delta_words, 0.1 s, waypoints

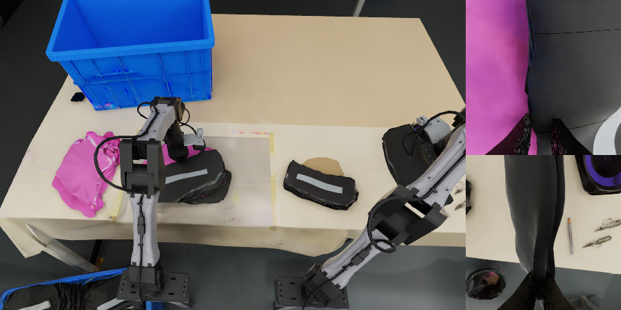R 549 664 387, 21 96 19, 94 -25 22, 9. L -188 875 514, 7 98 -19, 27 -20 -94, 18. Camera 914, 0 85 52, 100 0 0

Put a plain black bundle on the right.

R right 0 tipaway 0 close 9 L right 1 down 9 away 3 ccw 1 tipleft 2 close 18
